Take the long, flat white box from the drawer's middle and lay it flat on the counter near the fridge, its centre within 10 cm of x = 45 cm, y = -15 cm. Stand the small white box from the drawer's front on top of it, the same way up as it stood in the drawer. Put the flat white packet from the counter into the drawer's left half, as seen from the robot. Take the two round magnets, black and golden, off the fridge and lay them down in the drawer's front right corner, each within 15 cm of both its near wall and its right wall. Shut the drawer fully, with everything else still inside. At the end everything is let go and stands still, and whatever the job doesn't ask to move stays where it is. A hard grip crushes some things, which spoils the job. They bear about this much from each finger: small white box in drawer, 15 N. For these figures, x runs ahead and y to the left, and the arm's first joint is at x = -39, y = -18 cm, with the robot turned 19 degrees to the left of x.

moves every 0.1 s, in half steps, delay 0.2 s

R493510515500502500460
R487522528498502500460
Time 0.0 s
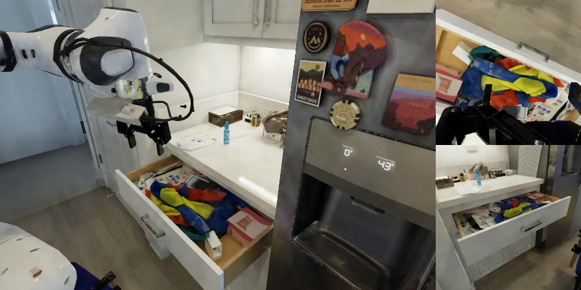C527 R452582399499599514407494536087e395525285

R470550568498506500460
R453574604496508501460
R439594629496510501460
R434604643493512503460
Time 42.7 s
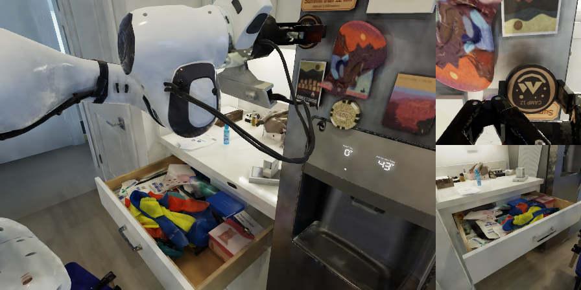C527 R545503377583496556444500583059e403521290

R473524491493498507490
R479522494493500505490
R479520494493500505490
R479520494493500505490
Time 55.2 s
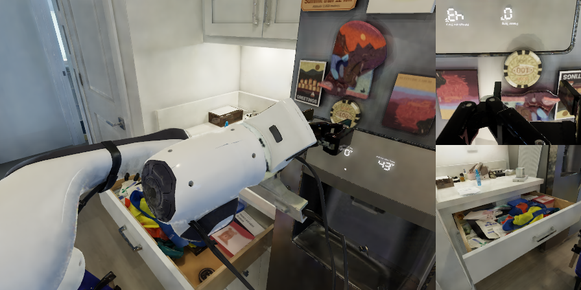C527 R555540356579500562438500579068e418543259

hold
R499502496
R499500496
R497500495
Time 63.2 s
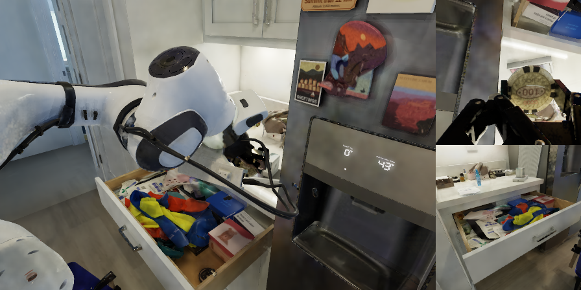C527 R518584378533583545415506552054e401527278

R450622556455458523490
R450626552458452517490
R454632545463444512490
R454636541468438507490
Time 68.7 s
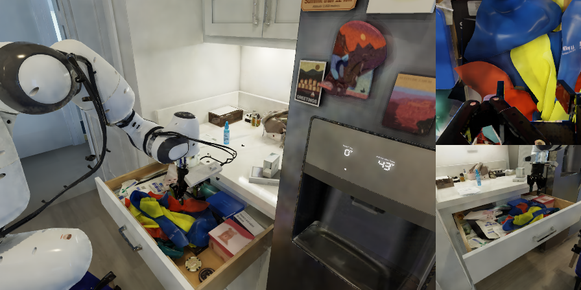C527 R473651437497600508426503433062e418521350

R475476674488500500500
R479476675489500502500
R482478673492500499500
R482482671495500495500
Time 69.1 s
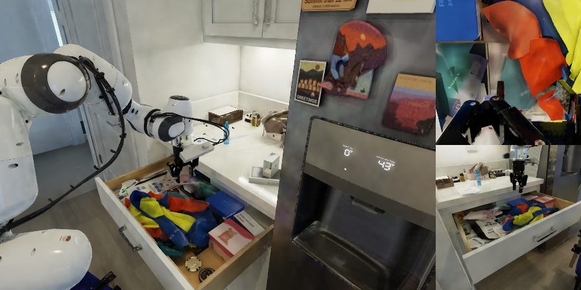C527 R465644467498600507426503433062e414530367

R482494663503502484525
R481502655510504475525
R482512639521506461521
R485518631529508448512
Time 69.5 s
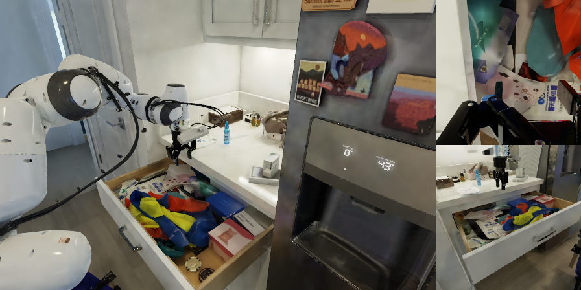C527 R462640489502599510426508434070e411539378

R487520618535508437500
R487520609540508432500e404568538
R492520594538508436500e402578536
R496520581535506441500
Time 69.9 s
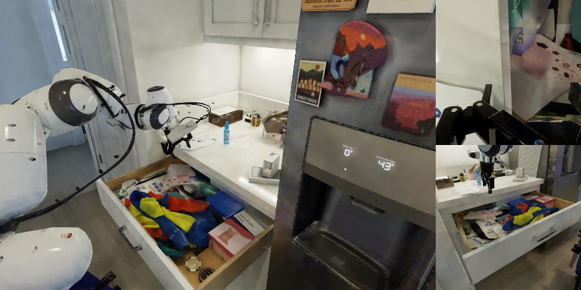C527 R458641509525593526428536441087e403547385

R505514564529506450500
R509506554524504455500
R511500543518504465500
R510494536513502472500
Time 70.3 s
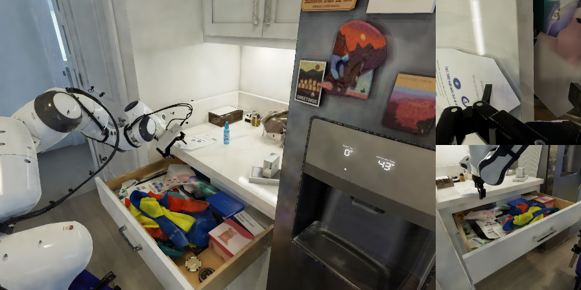C527 R455645522550576542439565455087e390559390

R510490526508500479500
R511488518503498484500
R510488512500498488500
R509488508500498490500
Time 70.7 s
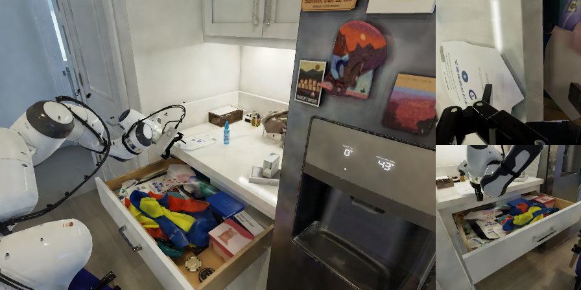C527 R455646525556569545444572459087e384565391

R507488507499498492500
R505490507499498492500
R503494505499500494500
R502498502
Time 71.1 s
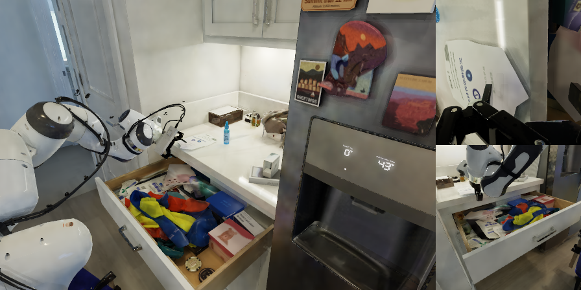C527 R456645526557568546446573459087e384566392

hold
hold
hold
hold
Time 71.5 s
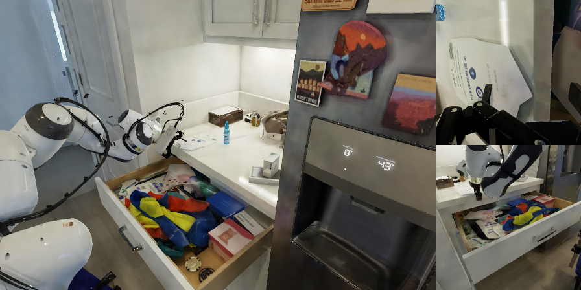C527 R456645526559567546447575459087e384567392

hold
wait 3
R503512505
R506522513
R514536523
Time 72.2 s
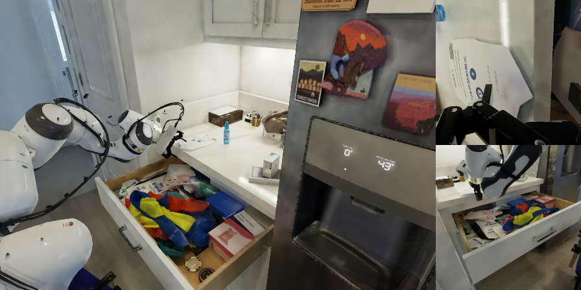C527 R456645526559567546447574459087e384568392

R523546532
R521552530
R516552525
R507538517
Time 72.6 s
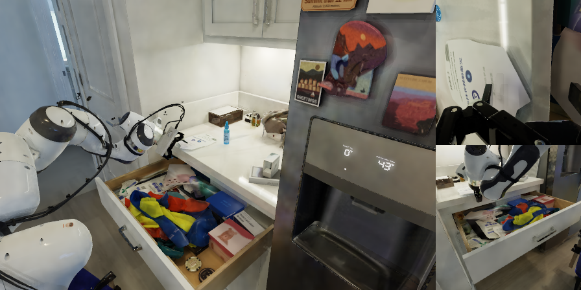C527 R458649528560567545447575459087e385571394

R502526514
R482514499
R468512484
R449512467
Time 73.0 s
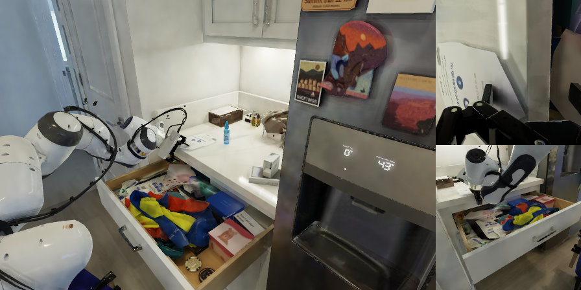C527 R459652529560566544448575459087e386574395

R436514448
R444512450502500502500
R457510454
R481498472510498492500
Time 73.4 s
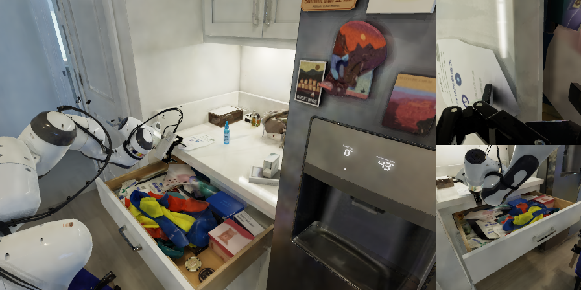C527 R453652527561565545449576460087e381574393

R500484488520498481500
R510472500525498472460
R515468509528496466460
R512472510523496472460
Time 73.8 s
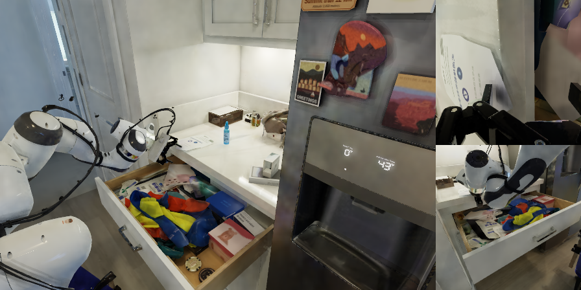C527 R451650524565559547453581464083e374576391

R512474510518496481460
R513474508510496490460
R515472507507496495460
R513470506506496499460
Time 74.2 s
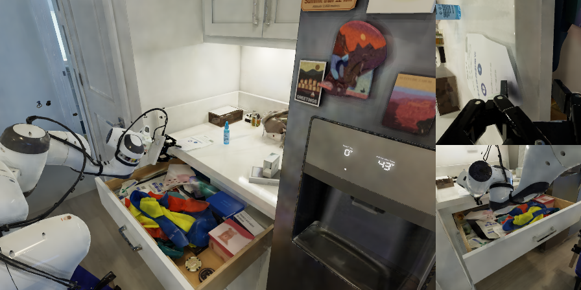C527 R451647526572547551463588471050e369584389

R511470508504494501463
R505480505504494503473e510480502
R503488505502494502481
R496482499501494504483
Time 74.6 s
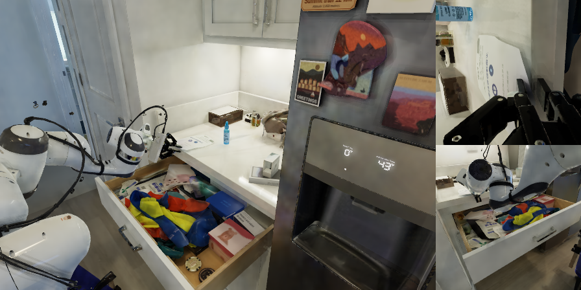C527 R454643526573544552465590473017e368584389

R493472495501496506484
R480438484501496506485
R470410472501496506485
R464396461499496506486
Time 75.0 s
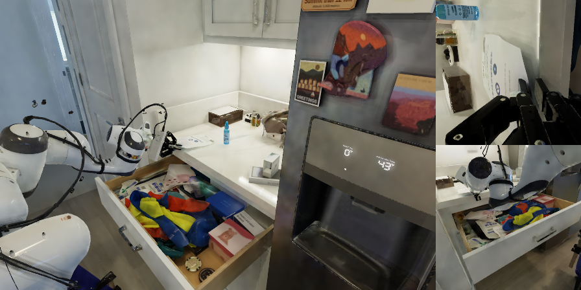C527 R453639527573543553466590473014e367582388

R462396453495496507488
R468416450493498507490
R476434451491498506491
R487458457491498506492
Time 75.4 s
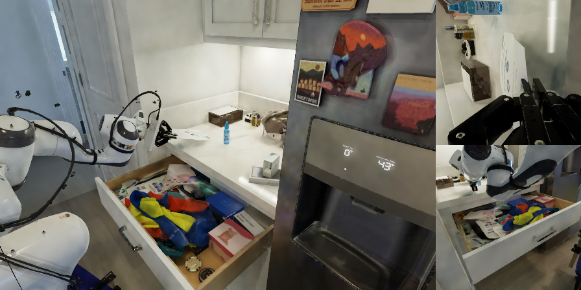C527 R448622525573541555466591476008e364574384

R494476464491498506492
R499492471491498505492
R502500478491498505492
R501504480491496503492
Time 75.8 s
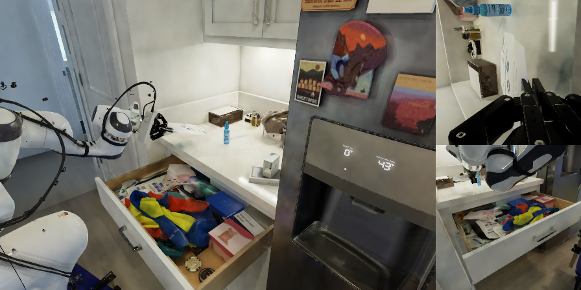C527 R446615522572542554465591476007e362568380

R501504482493496503492
R501504484493496503493
R498502486493496503493
R498502487495496505493
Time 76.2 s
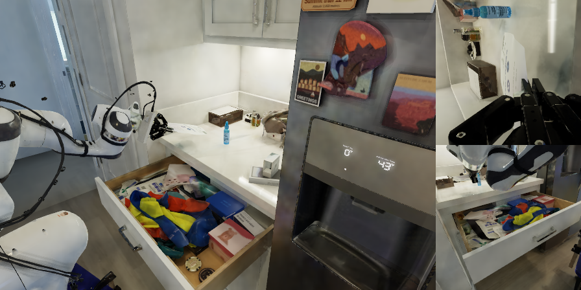C527 R446616521573543554465590475007e362567380

R497500491495496505493
R497502495
R496504501
R497504504
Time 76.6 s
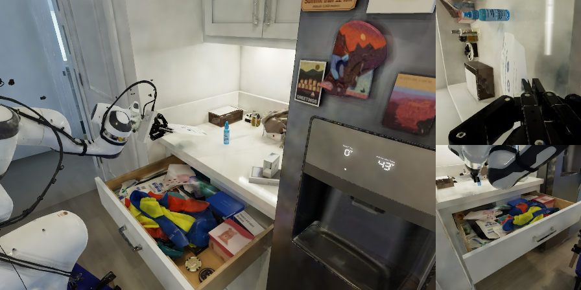C527 R446615520572545553465589473007e362565379

R499504506
R501502506
R503500505
R505500505
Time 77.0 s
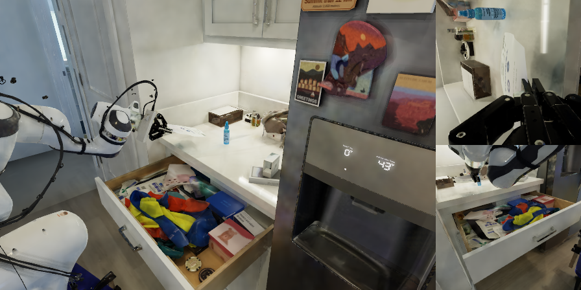C527 R445616519570547554463588471007e363564378

R505500505
R505500505
R503500505
R503500505
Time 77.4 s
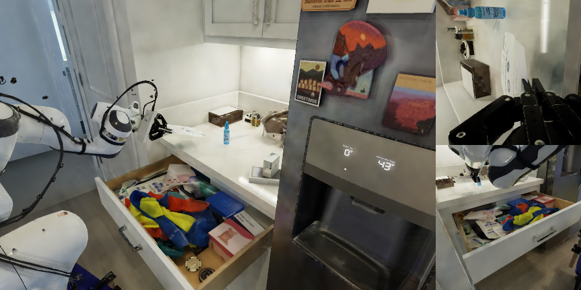C527 R445616519570546554463589471007e363564378

R501500504
R501500504
R499500504
R486504489502498498493
R472506475502496498493
R434516436502490498493
R405522396500486498493
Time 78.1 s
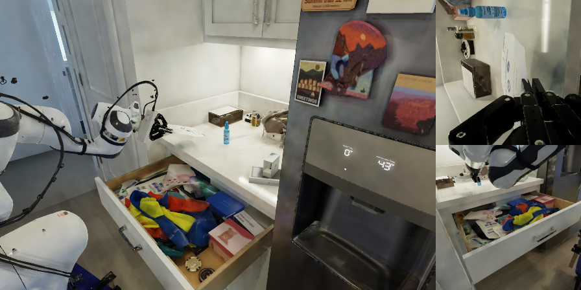C527 R445616520570546555464589471007e361564376

R380526361500484500493
R370526339500484500493
R385540344502486502493
R406554356501488504493
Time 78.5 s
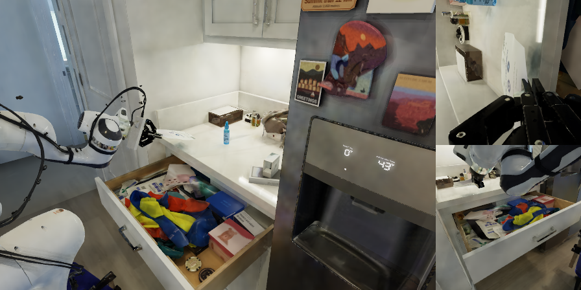C527 R428621508565545562470590467007e352563366

R446584393503494505493
R478604427
R503624460506504503493
R514632480506506499493
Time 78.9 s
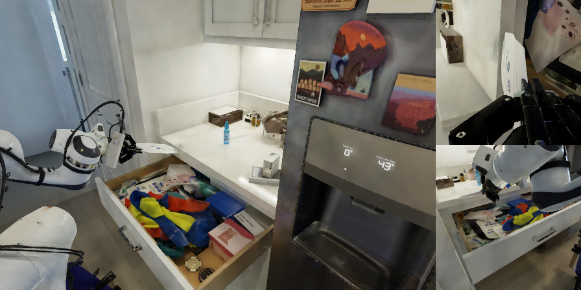C527 R413634491559547566470588463007e342565352

R523618498508506499493
R530602511509504497493
R529580521506504503493
R526568525501504508493
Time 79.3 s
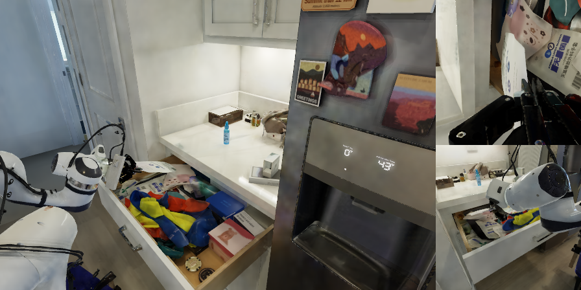C527 R413655487559548565470588462007e339576354

R517556521493504517493
R506558511483504526493
R498574500472504532493
R492586490463504536492
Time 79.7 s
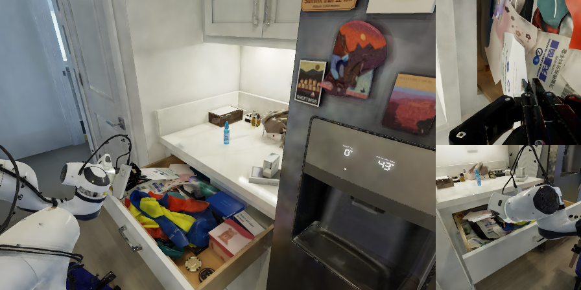C527 R417664490558550565468587462008e342580361

R488572490466502531490
R488554488471504525487
R493536484478504519515
R496530479482504511515
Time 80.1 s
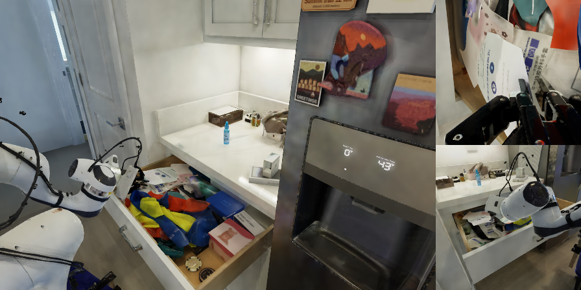C527 R416671491552561560459579454015e349573368

R498526477484506507514
R503510482489506502507
R501496482492504501500
R496492475492504501500
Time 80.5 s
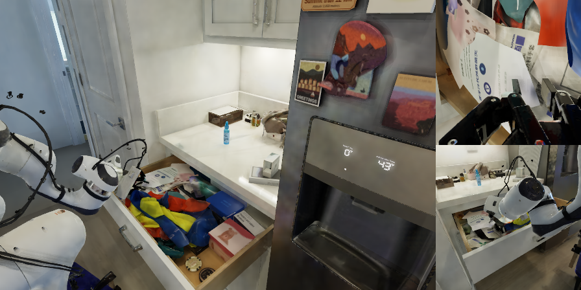C527 R415675491548567557454574451030e354568372

R491492468492504501500
R488494461492504499500
R493494460490506498500
R501496462490506498500
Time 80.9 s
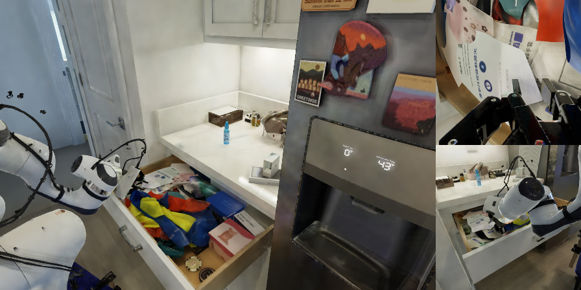C527 R413675491547568557454574450030e354567371

R508494467492508499500
R511492470492508499500
R513494470492508499500
R513494470492508499500
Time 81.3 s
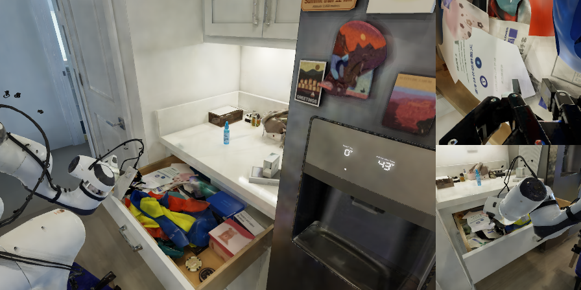C527 R411675490547568557454573450030e353566370

R511492473494506499500
R507492481
R504494490
R502496498
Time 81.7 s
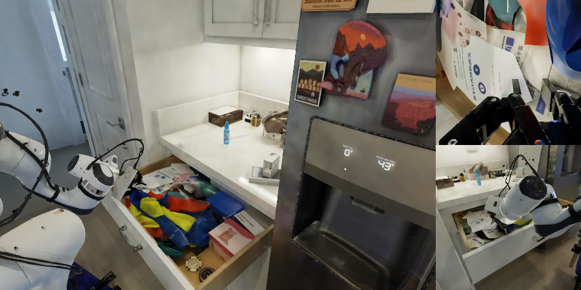C527 R413675487548569553453572449030e353565369

R501498504
R501498506
R501500506
R499500506
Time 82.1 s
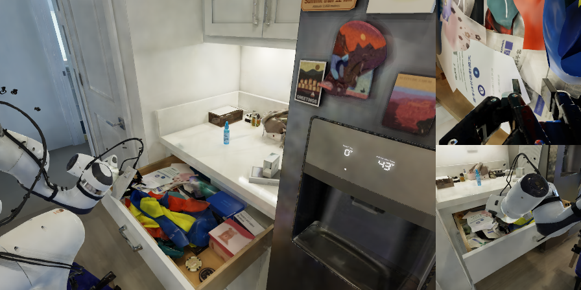C527 R413674485549570552453572448030e353564368

R499500506
R499502506
R499502504
R499502504
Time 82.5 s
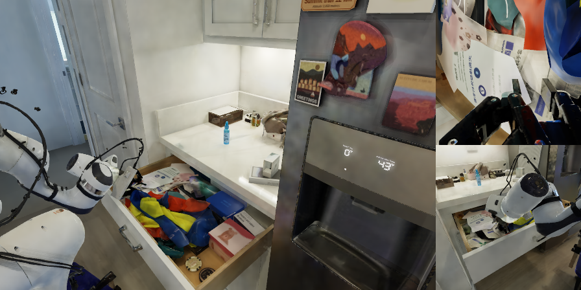C527 R413674485549570553453572449030e353563368

R499502504
R497486504
R494472501
R487434494
R483404483
R461404446498494502470
R443420409495488505470
R420460364491480506473
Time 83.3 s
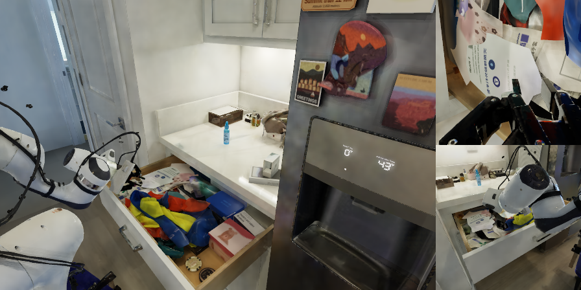C527 R411662487550567556456575450026e351559362

R405490333489476506483
R395506321491470506492
R394510319493466507500
R420528344495470507500
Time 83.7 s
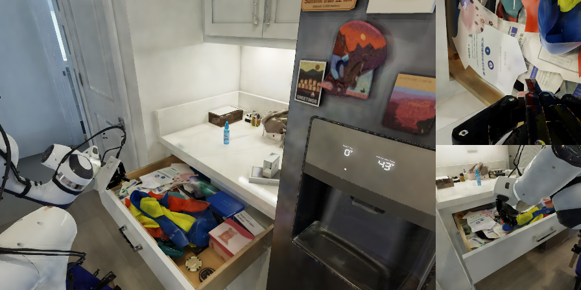C527 R397657469544569558460572444000e348550345

R444546370496476510500
R480576415498486510500
R507598450500494510500
R520612477503500509500
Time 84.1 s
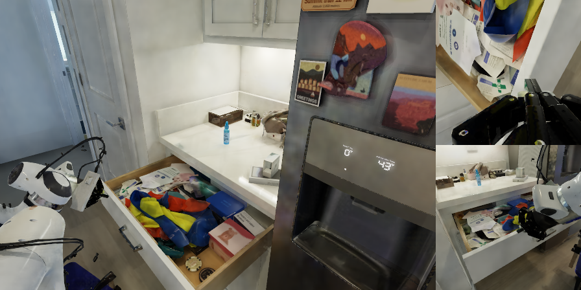C527 R386662450536571561469570436000e346548331

R530620493505502505500
R533590510506502503500
R528558523508502503500
R524528535507502505500
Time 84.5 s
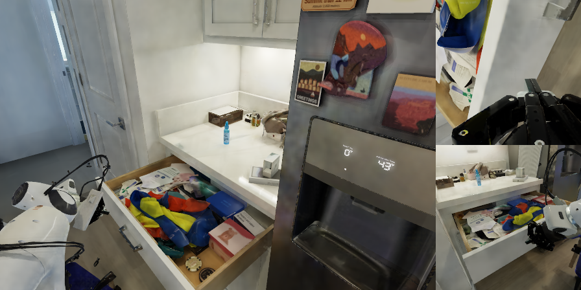C527 R389679443533573560469568434000e342555337

R520514538507502507500
R518508536505502507500
R518508534503500509500
R521510532503498507500
